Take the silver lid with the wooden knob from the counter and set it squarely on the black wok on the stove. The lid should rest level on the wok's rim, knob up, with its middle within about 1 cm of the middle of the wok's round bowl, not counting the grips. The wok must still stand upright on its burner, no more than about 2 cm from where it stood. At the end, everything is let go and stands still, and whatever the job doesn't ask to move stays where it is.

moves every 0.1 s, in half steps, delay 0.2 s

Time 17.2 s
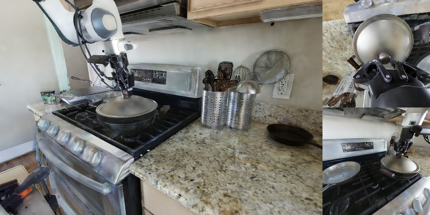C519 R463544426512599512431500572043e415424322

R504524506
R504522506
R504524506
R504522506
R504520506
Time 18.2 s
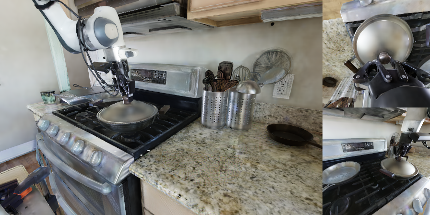C519 R463549426512599512431500572043e418425325

R504506506
R504502506
R505502504
R503502503
R504502502
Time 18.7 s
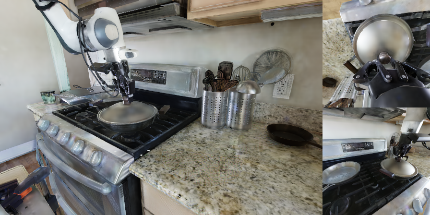C519 R463550427512599512431500572043e418425325

hold
hold
hold
hold
hold
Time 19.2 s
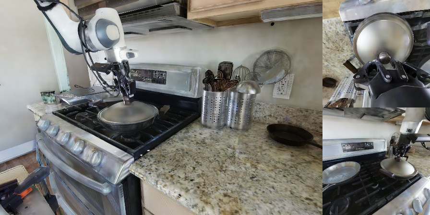C519 R464550427512599512431500572043e418425326

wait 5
R497502497
R497502497
R497502497
R497502497
R497502497
R497502497498500499540
R497502497498500499540
R497500497498500499540
R496500498500500500537
R498498499500500500528
R498498499500500500518
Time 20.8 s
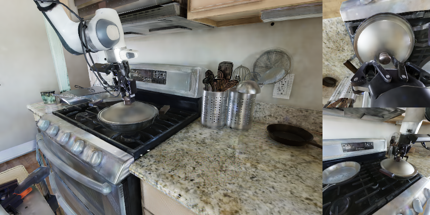C519 R464550427512599511430501572074e419425326

R498498499500502500509
hold
hold
hold
hold
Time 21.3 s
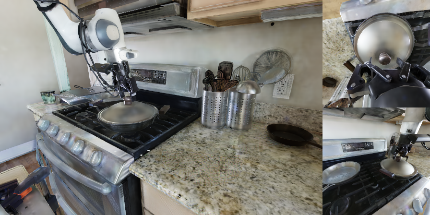C519 R464550427512599511431500572088e418425325

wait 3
R496478498
R495458496
R490420492
R485388489
R482382491
R480388492
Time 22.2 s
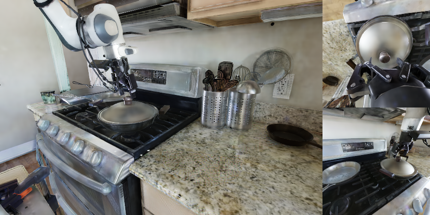C519 R463541425514599510432502574088e415424321

R483426495502494505500
R487462499502492505500
R491488505502492505500
R494500508502494505500
R494504508501494507500
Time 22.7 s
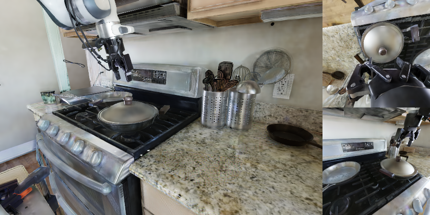C519 R462529424515598511433502574088e409422314

R494504508501494507500
R497504507500494504500
R500502506
R502502505
R502500505
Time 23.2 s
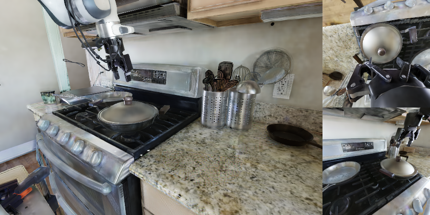C519 R461529424513599511431501572088e409422314

R502498505
R502498505
hold
hold
hold
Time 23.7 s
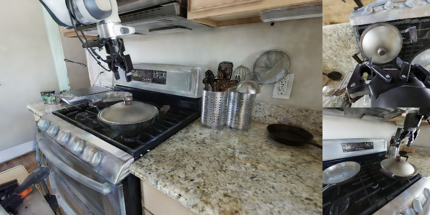C519 R461529425512599511431500572088e410422314

hold
hold
hold
hold
hold
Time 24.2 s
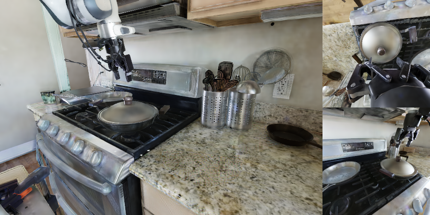C519 R461529425512599511431500572088e410422314

hold
hold
hold
hold
hold
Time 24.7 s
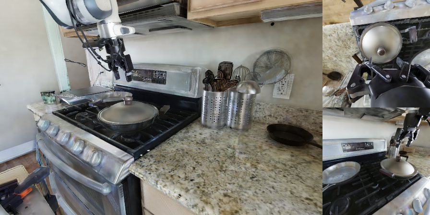C519 R461529425512599511431500572088e410422314

hold
hold
hold
hold
hold
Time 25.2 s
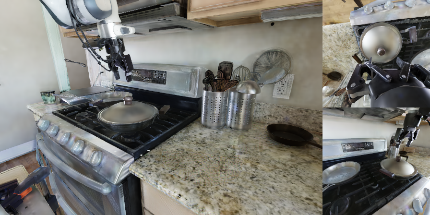C519 R461529425512599511431500572088e410422314

done
